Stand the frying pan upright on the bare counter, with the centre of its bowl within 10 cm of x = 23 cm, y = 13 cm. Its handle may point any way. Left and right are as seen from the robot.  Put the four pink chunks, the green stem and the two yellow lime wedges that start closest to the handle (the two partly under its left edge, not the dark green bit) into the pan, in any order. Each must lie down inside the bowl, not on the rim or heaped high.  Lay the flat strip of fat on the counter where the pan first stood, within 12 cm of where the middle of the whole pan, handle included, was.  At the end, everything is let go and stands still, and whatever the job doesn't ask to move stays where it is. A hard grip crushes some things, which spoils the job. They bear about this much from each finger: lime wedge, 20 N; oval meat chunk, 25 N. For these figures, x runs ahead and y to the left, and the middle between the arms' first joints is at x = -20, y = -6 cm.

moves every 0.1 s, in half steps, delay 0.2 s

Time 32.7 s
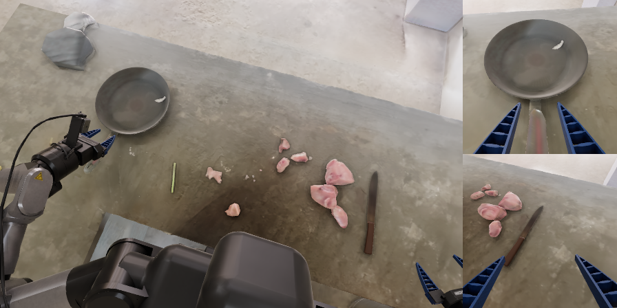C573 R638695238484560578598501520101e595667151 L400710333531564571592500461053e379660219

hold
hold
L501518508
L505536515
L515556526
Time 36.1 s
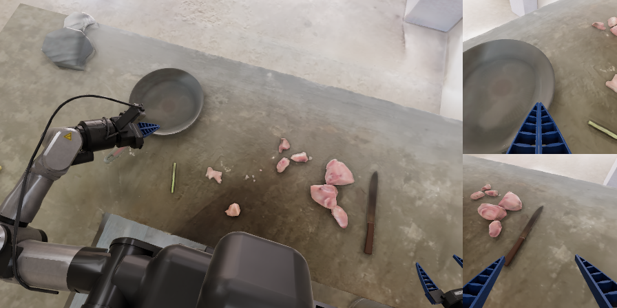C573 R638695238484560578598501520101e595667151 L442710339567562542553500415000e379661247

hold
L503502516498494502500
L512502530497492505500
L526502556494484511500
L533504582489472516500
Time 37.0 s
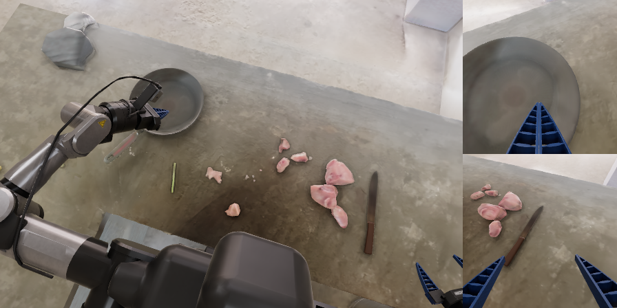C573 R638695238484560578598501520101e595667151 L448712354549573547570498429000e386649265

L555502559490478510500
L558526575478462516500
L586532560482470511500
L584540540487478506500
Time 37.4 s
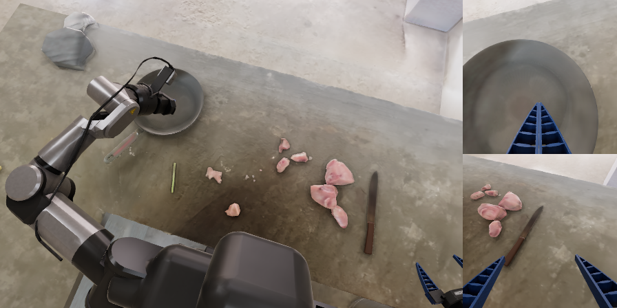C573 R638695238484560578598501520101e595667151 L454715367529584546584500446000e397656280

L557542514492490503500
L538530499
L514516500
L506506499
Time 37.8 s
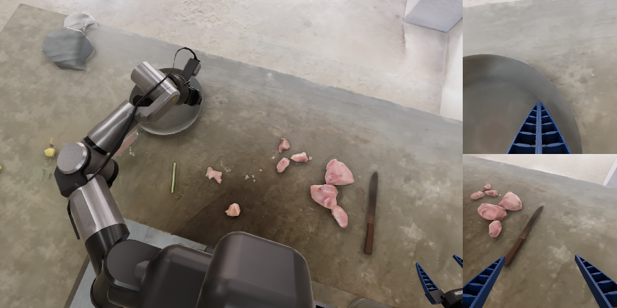C573 R638695238484560578598501520101e595667151 L467722373520588543591500458000e414664294

hold
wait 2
L510502500
L520502500
L527500491
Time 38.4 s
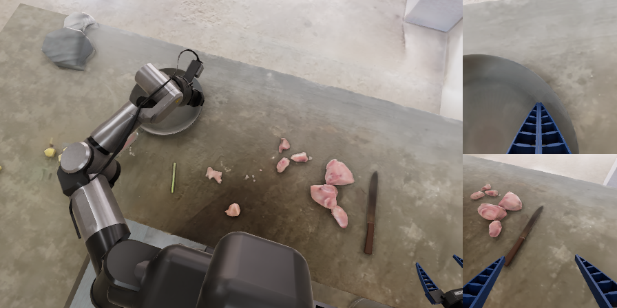C573 R638695238484560578598501520101e595667151 L469724373520588543591500458000e416665294

L530498485500504500500
L541500468500512500500
L554502452500518498500
L561504440500524498500e493494497
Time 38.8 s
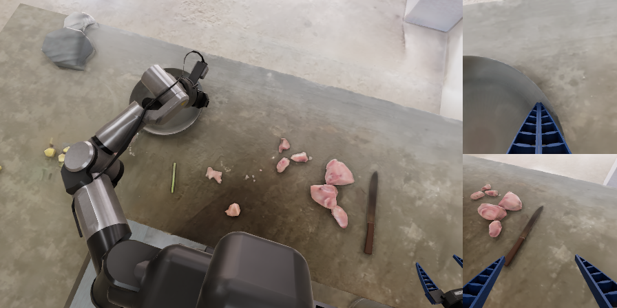C573 R638695238484560578598501520101e595667151 L474724371520588543590501457000e417665295

L500500500500500500500
L500500500500500500500
L505496493
L518500487500506500500
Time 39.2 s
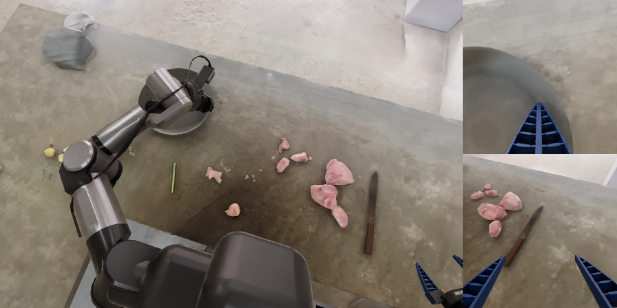C573 R638695238484560578598501520101e595667151 L477723369522588542588501453000e417664295

hold
hold
hold
hold
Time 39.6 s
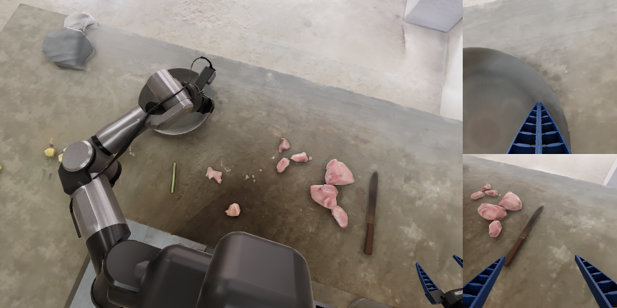C573 R638695238484560578598501520101e595667151 L479723367522588542587501451000e416664295

L501482496
L501466492
L508454456500510498540
L512454421500520498540
L513470400498542502540
L514484394497560505531
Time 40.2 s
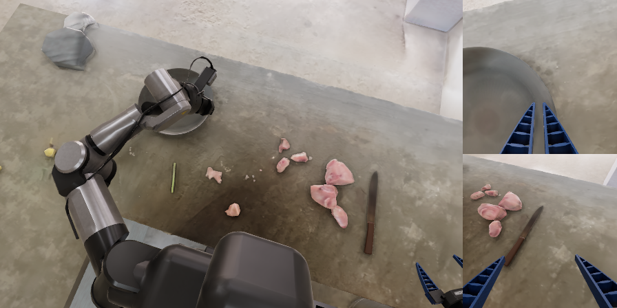C573 R638695238484560578598501520101e595667151 L480716361524588541585501447020e413661293

L513494400494564503517e461472476
L511496411496564503506e472476481
L507500413497562505500
L511500413497562505500
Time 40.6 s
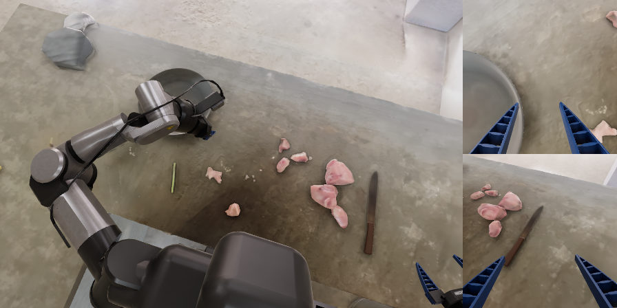C573 R638695238484560578598501520101e595667151 L483713341536590527559501419059e405656289

L511500411497564507500
L512502406499564506500
L516506406499558504500
L515512404499552504500e502488502
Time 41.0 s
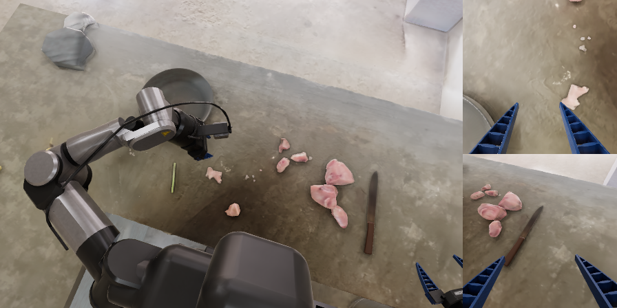C573 R638695238484560578598501520101e595667151 L485714320539592504508501400060e403655287

L508520433500530502500e498484498
L502524465500510500500
L500516486
L499506494
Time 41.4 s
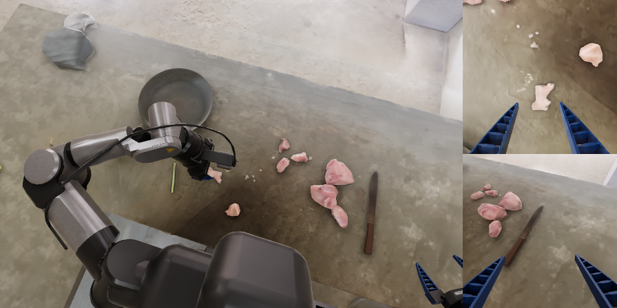C573 R638695238484560578598501520101e595667151 L487717304537593492478500402060e403654287

hold
hold
L496516501500508500500
L494532501500514500500
L494552499498512502500
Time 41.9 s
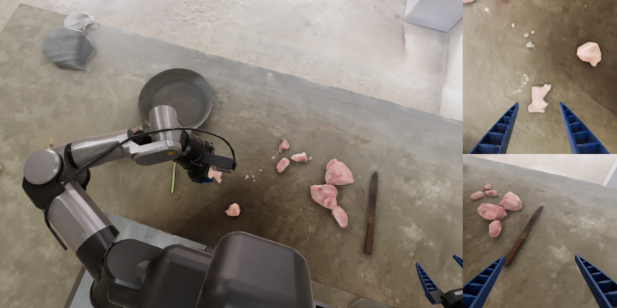C573 R638695238484560578598501520101e595667151 L487719303537593491476500403060e403655287

L496564499500512500500
L497550496500506500492
L497532496498500500492
L502514500498500500484
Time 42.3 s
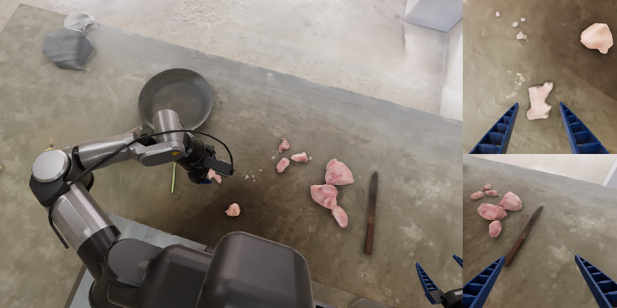C573 R638695238484560578598501520101e595667151 L486728303536593489468501405060e403659287

L500506500498500500484e503492504
L500500500500500500484e500488502
L498500502502500500484
L500500500500500500484
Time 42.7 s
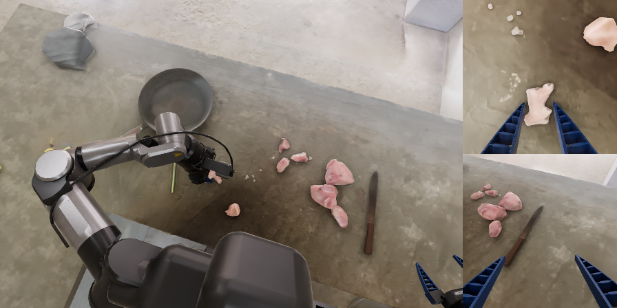C573 R638695238484560578598501520101e595667151 L486732303535593488468500405040e404660287

L500500500500500500484
L500500500500500500492
L500500500500500500492
L500482500500500500492
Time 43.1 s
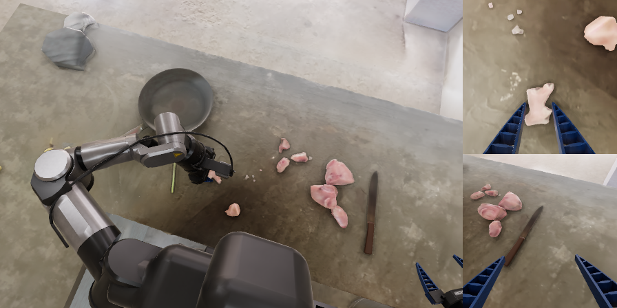C573 R638695238484560578598501520101e595667151 L486732303535593488468500405037e404659287

L500464500
L489432508502498500490
L476410512502494500490
L442414529502480500490
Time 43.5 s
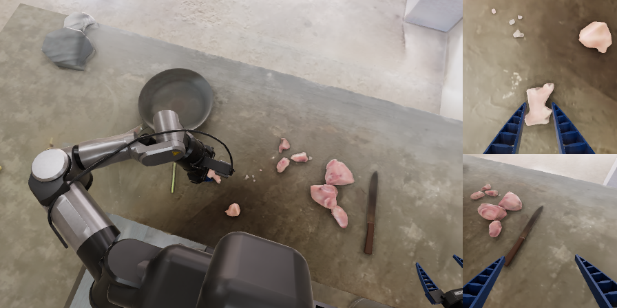C573 R638695238484560578598501520101e595667151 L485727303535593487468499405037e402656286

L411428538502468500490
L388456544502458500490
L380478546502452500490
L374494545500446502490
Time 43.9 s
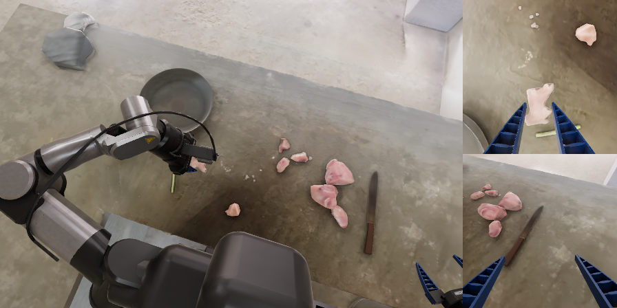C573 R638695238484560578598501520101e595667151 L472711308537593494484500401037e394643277

L374500545498442502490
L372504543498440502490
L370504544498438502490
L370502544498436502490
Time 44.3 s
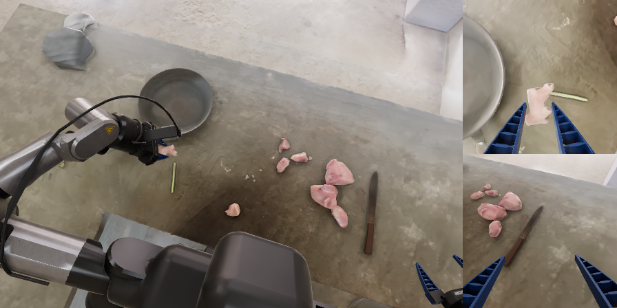C573 R638695238484560578598501520101e595667151 L450709317538592507519500402037e388628261

L372502543500436502490
L373502541500436502490e514470487
L371502541498436500490e512480500
L371502541498440500490
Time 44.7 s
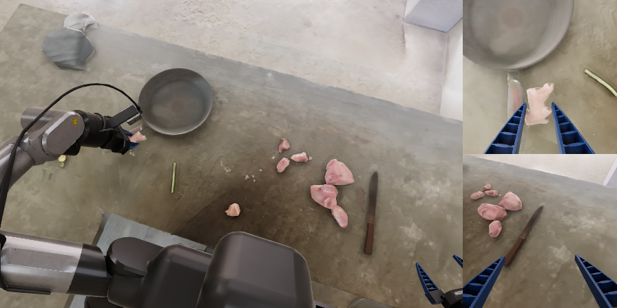C573 R638695238484560578598501520101e595667151 L420709328529593525565500424037e390618253

L374502543500444502490
L376510542500448502490
L377516542500452500490
L387538540500458500490
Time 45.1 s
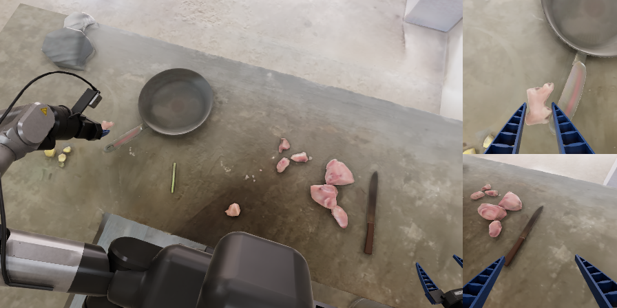C573 R638695238484560578598501520101e595667151 L394709337515593534591500460037e390619255

L395558537500464500490
L433578522500478500490
L464588515500490500490
L487570504
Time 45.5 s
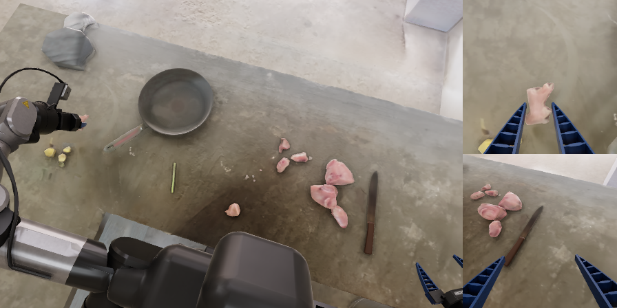C573 R638695238484560578598501520101e595667151 L372716344505593537599501485037e387630261

L496546501
L498520502502498500516
L498510498500498500516
L500502498500500500511
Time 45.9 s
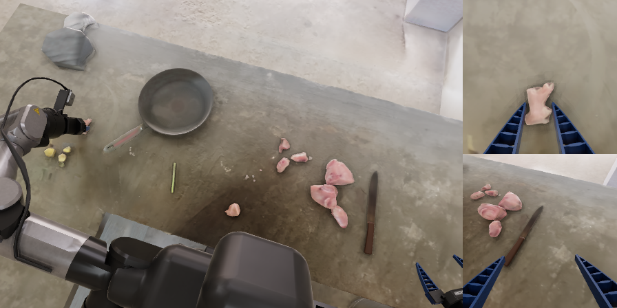C573 R638695238484560578598501520101e595667151 L368730346503593537599500490039e386641264

hold
hold
hold
hold
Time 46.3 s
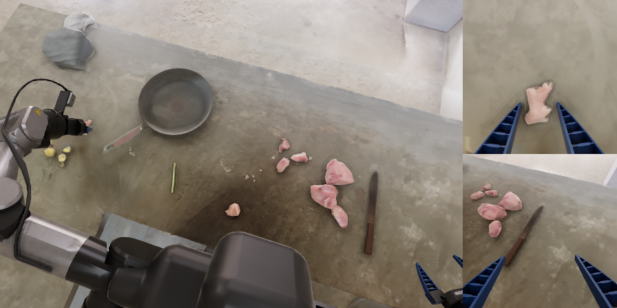C573 R638695238484560578598501520101e595667151 L368731346503593537600500490051e386640264

L500484500
L500466500
L513434502502502500500
L529410503506506499500
L565414501518524497500
L597432495526540495500
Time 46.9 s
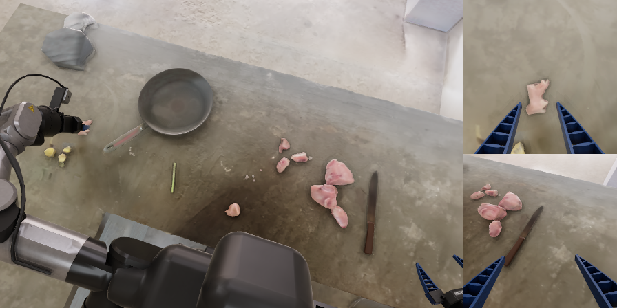C573 R638695238484560578598501520101e595667151 L370722345504592538599500489051e386634262

L606466481525546492500
L615480486530550487500
L622494487529548483500
L624498488529548479500
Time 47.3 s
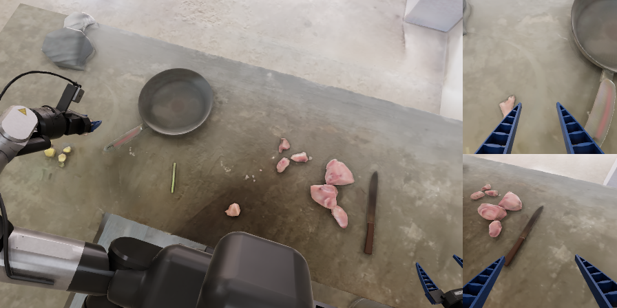C573 R638695238484560578598501520101e595667151 L390709345523583551591501459051e389620255

L616502490523542480500
L608506491515532483500
L574510495508520490500
L544516496503510493500
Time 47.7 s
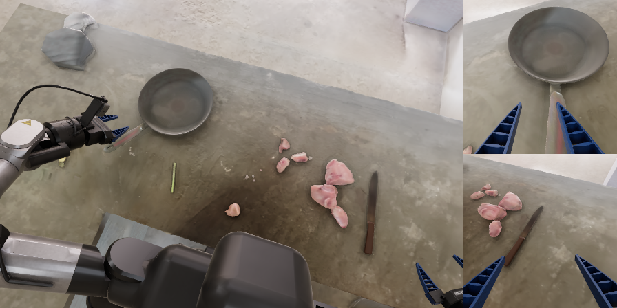C573 R638695238484560578598501520101e595667151 L415709342550568553572501431051e387623252

L518510499
L508504501
hold
hold
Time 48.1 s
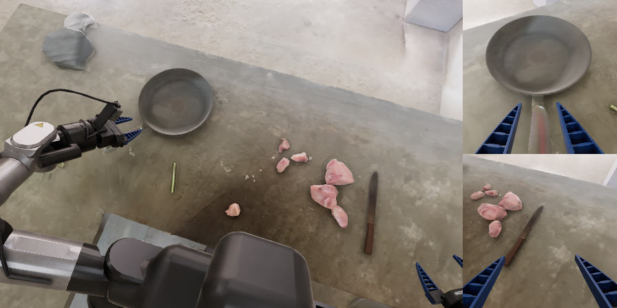C573 R638695238484560578598501520101e595667151 L423712341557565551567500426051e386626254

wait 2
L507516507
L512536512
L521556517
L527568524
L526550520
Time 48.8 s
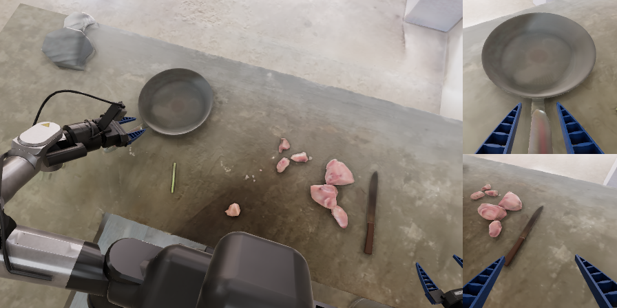C573 R638695238484560578598501520101e595667151 L425717344557564552567500426051e386629257

L519528513
L508510509500498502460
L505502503502500500460
L504498501502500500463
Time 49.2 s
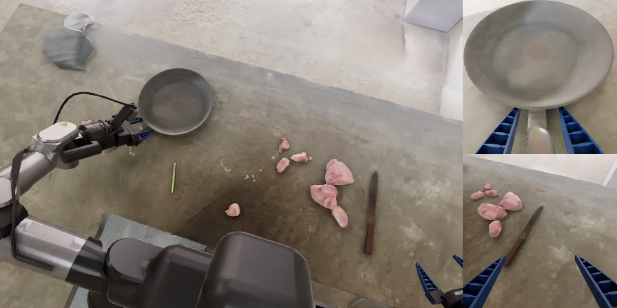C573 R638695238484560578598501520101e595667151 L429726347556565552568500426044e386635263

L504498499500500500474
L504498499500500500474
L504498499500502498474
hold
